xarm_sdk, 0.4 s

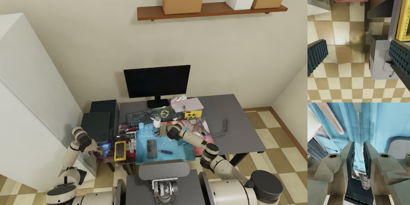R 560 -6 42, 33 51 -80, -94 13 -30, 12. L 384 438 124, -1 -4 -100, -1 -100 4, 76. Camera -122 31 1206, 66 -3 -75, -8 -100 -3
right.set_servo_cartesian([559.7, -6.1, 41.9, -159.2, 31.4, -86.9])
right.set_gripper_position(138)
left.set_servo_cartesian([384.0, 437.9, 123.6, 177.7, 0.4, -0.4])
left.set_gripper_position(850)

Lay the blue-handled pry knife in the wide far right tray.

right.set_servo_cartesian([559.1, -8.8, 54.3, -159.1, 31.4, -87.0])
right.set_gripper_position(631)
